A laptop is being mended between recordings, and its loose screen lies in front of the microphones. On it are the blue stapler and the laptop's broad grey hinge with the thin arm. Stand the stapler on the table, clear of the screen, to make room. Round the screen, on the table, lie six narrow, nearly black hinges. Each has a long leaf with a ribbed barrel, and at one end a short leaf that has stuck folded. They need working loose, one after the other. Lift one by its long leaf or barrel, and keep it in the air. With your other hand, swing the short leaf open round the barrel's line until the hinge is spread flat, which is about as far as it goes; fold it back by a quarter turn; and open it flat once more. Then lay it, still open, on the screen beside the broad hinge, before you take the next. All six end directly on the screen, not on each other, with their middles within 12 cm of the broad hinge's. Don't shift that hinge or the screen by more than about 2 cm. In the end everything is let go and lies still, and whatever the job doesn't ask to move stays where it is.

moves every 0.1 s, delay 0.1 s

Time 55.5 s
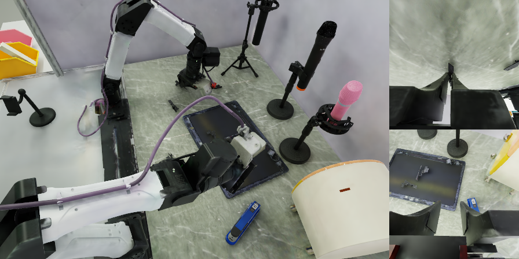C552 R530642329569547554560503420044 L484680454482598505438492422009

R500500500500500500478 L524435500503493488492
R500500500501499500484 L532447494504483480492
L534461487503475478492
L538476473499463475492
L548484463496454471492
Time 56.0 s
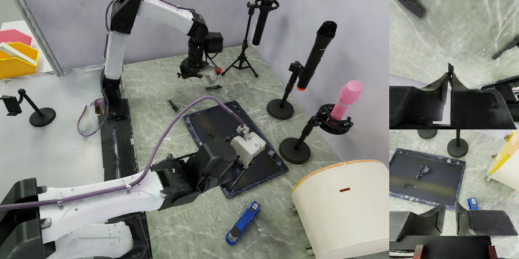C552 R530643330569548554560504420022 L490668453493600505451501413009

R501498502 L560482448491448467492
R502496502502500499500 L566479438487444465492
R506486511510501498500 L566473431479443466492
R510475521519501497500 L567468428474442466492
R511464542535499501500 L567458426467443468492
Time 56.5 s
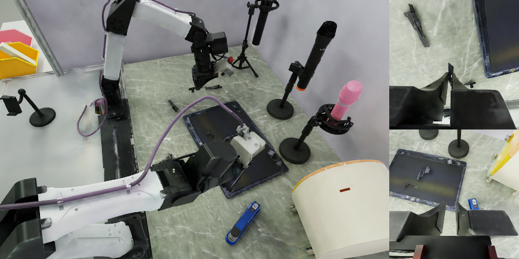C552 R530641331570544557560506421022 L507668433524597497516493402009

R511458560547496505500 L567450424462445469492
R502466575555490515500 L564440422457449472492
R491472584559484522500 L559433422454452474492
R479483582554481527500 L550430427454460478492
R473489576548479530500 L541429432456466481492
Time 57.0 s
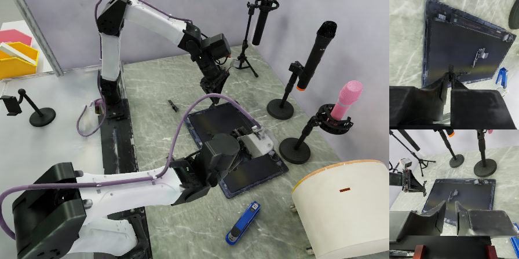C552 R532636355559519578559557442022 L523660407552583481561449440009

R475498562535483526500 L530435444463476485492
R479506551524486523500 L522441454470482487492
R486505536515491515500 L515450467480489488492
R492502527509494509500 L511457476487494489492
R498494518507497504500 L509462484492497489492
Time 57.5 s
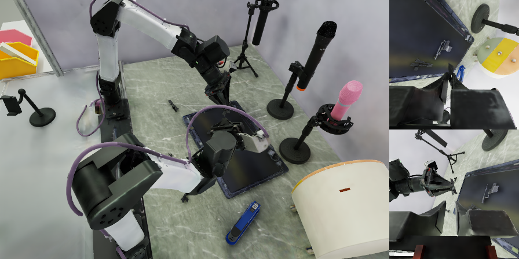C552 R525642371543511589546583468022 L528651393561574470568432473009

R500490513505498501500 L509464488495499489492
R502488511505498500500 L508466489497500489492
R502489510504498499500 L507466490498501489492
R502490510503498499500 L507466490498501489492
R502491509503499499500 L507467490499501489492
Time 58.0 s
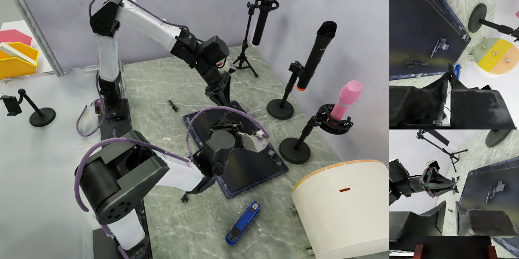C552 R524642373542510590544585471022 L529650392562572469569431477009

R501492508 L507469491499501490492
R500496505 L506477494499500493492
R501499502 L506488499500499496492
L506494501
L505496501
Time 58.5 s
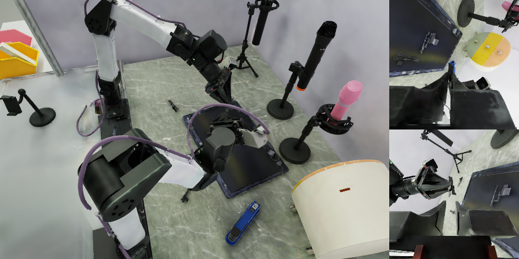C552 R524640376540507591545585473022 L529643389567566467563425478009

L504498502
L502502502
L500505501
L500505501
L500505501
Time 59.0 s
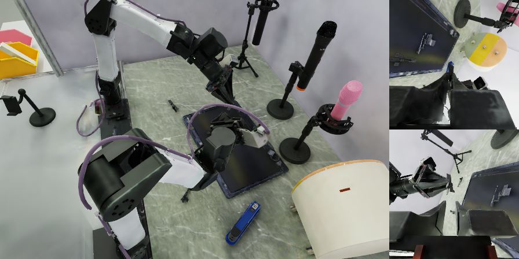C552 R524640376540507591545585474022 L530641389569565467561424478009

L500505500
L499505500
L499504500
L500504500
L500504500
R499495500504500506500 L499504500
R498490501509500512500 L499504500
R499488503514500522500 L499504500
R500488503518500529500 L499504500
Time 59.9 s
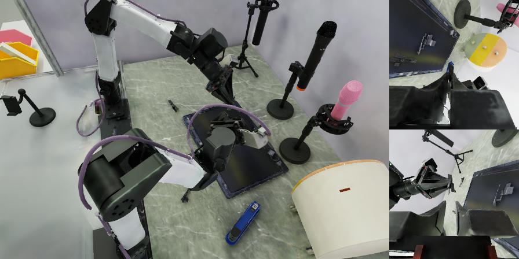C552 R524639376540506591540589477022 L530641389569565468561424478009

R503496503516501530500 L499503500
R505502503513501527500
R506503505508501519500
R508501507505501512500
R507498509504501506500
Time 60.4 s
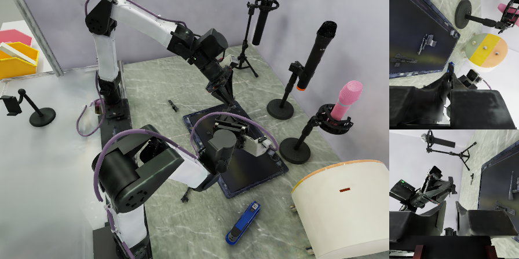C552 R525640378540506591511599489022 L531642389568565468562425478009

R506497509503500502500
R502499507
R500500505
R499498503
R500499502
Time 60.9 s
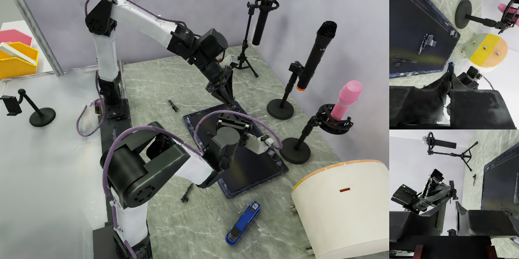C552 R527639380540505592508599492022 L530642389568566468562425478009

hold
hold
hold
hold
hold
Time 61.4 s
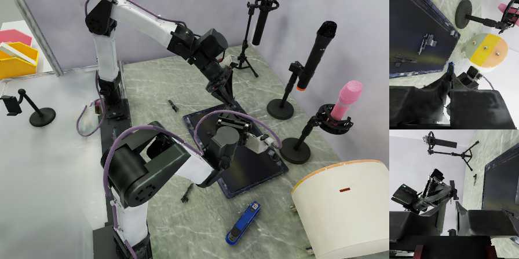C552 R527639381540504592508599492022 L530642389568566468562425478009

hold
hold
hold
R499500500500500502478
R499500500501499504478
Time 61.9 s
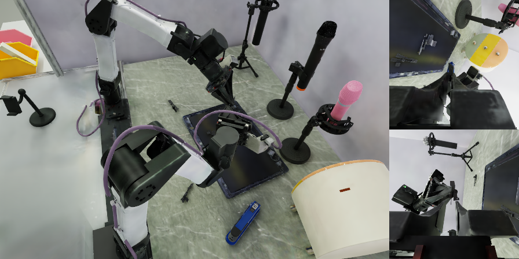C552 R527639381540504591508599492018 L530642389568566468562425478009

R499501500501499504487
R499501500
R499504500496499496500
R499508500493498489500
R501510499486498475500
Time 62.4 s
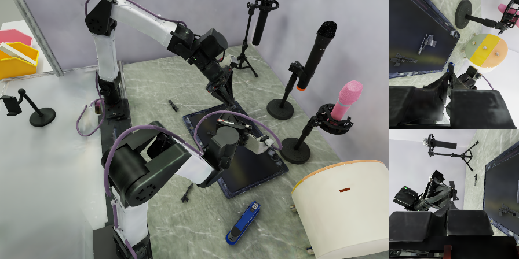C552 R527639381540504591507599492001 L530642389568566468562425478009

R502513498479498463500
R503510497474498450500
R504508495470499443500
R504503493468500437500 L500497497
R505501493467501435500 L500496497
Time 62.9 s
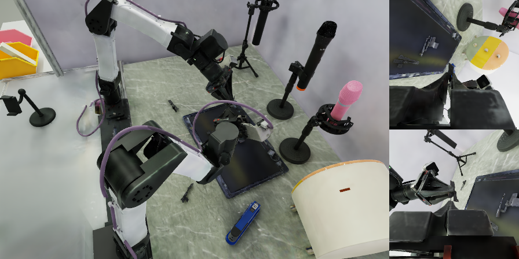C552 R527640382538503592557578474001 L530643390568567470563426478009

R506499493467502433500 L500497497
R506497493468502432500 L500497497
R505495494470502434500 L500497498
R503494494471502436500 L500497497
R499496495476502447500 L499498497
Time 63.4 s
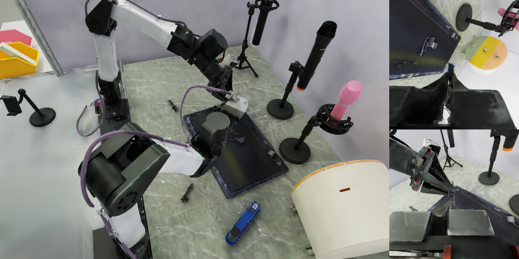C552 R526639383538504593592514462001 L531642391569566470563425479009

R496497495481501457500 L498499496
R495499495487500472500 L498499495
R494499495492500482500 L498499496
R495499495495500490500 L498499496
R495499495497500494500 L498499496
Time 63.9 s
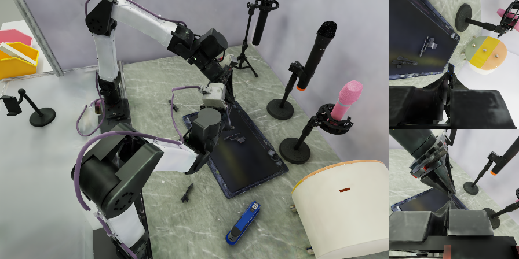C552 R526639383539505592588470465001 L531642391569566470562425479009

R494500496500499501500 L498499496
R492501496502499506500 L498499496
R489501497507498520500 L498499496
R487500498513498533500 L499499496
R489496498519498547500 L500498496
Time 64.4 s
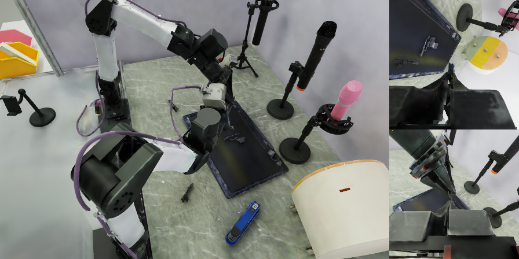C552 R525639383539505592590477463001 L531643391568567470563426478009

R491492498524498556500 L501497497
R493489498527498562500 L502496497
R493487500530497564500 L503496498
R496486501531496565500 L504496500
R498485502532496564500 L504497502
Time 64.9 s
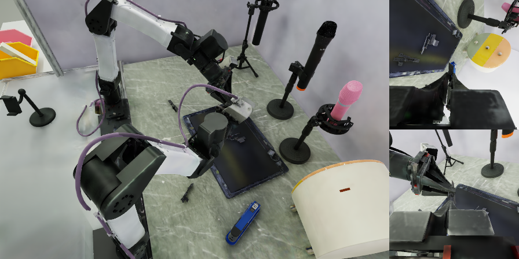C552 R525639382541506591580545461001 L530643389567567468563426477009

R500487502530497560500 L504497502
R501489501528498555500 L503497502
R502494500521499543500 L502498502
R502498499516499533500 L502499502
R500498499510499520500 L501499502
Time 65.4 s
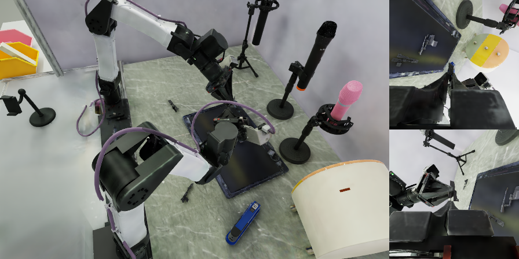C552 R527639381541505591531593481001 L530642389568566468562425478009

R500499499506499512500
R499499499503499506500
R499500499501498502500
R499504499497498495500
R500507498493498488500
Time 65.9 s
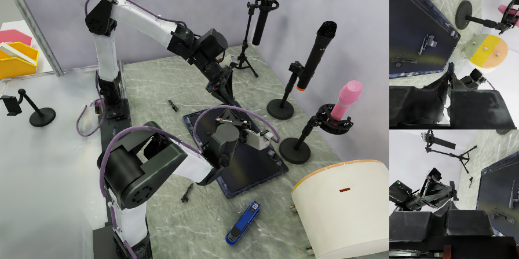C552 R527639381541505591519597486001 L531642390568566468562425478009

R502509497486498473500
R503511496479498460500
R504508496474498448500
R504506495470500441500
R505503495468501436500
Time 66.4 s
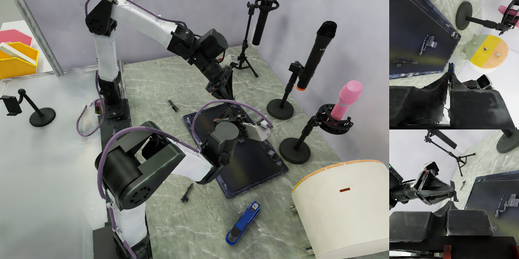C552 R527639382539503592552582476001 L531642390568566469562425478009

R505501495467502434500
R505499495468502433500
R505497495468502432500
R502497495472502438500
R499497496475502444500 L498501498
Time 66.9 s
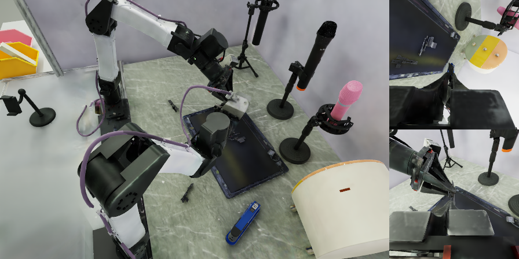C552 R526638383538503593592513462001 L531642390569566469562425478009

R496499496481501458500 L497501497
R494501496486500470500 L497501497
R494501496491500482500 L497502497
R494501496494500490500 L497502498
R495501496496500494500 L497501498
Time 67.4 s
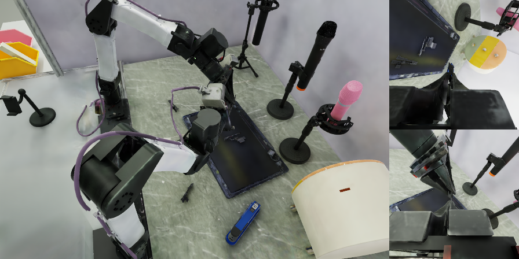C552 R526638383538504592588468465001 L531642390569565469562424478009

R495501496497500496500 L498501498
R495501496497500497500 L498501498
R495501496497500497500 L498501498
R495501496498499498500 L498501498
R496501497
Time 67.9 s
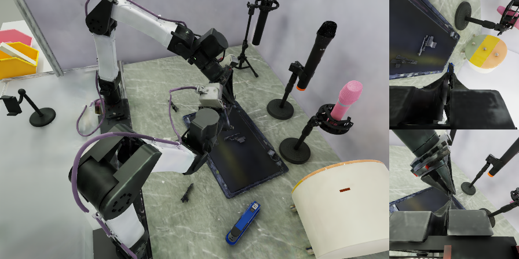C552 R525638382539505592587465465001 L531642390569565468562425478009

R497501499 L499501501
R498501500 L500502503
L500501503
L500501503
L500501503
L500501503
L501501503
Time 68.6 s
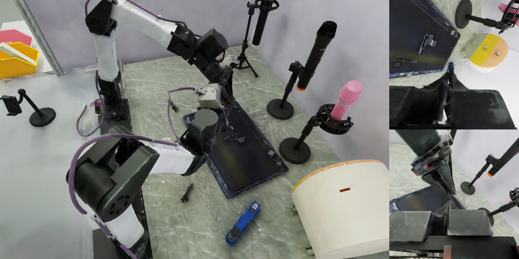C552 R525638382539505592586464465001 L530642389568566468562425478009

L501501502
L501500502
R499500500500500500522 L501500502
R499500500500499500522 L501500502
R495501493500499501519 L502500503
R492501486 L506499508502497498492
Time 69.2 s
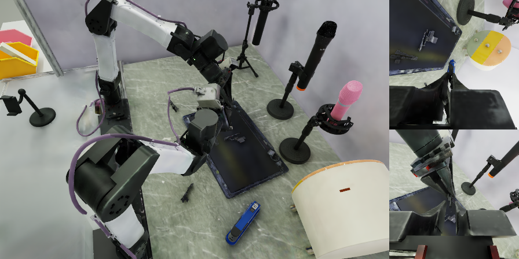C552 R524639382537505593587463467022 L529642387566566464563426477009

R489511474495500503500 L507499512502496498492
R487520467491500505500 L507500511503497498492
R481546469477497509500 L503505510507501498492
R476571473465494513500 L499509511512506498492
R461586478453485516500 L494518512523517497492
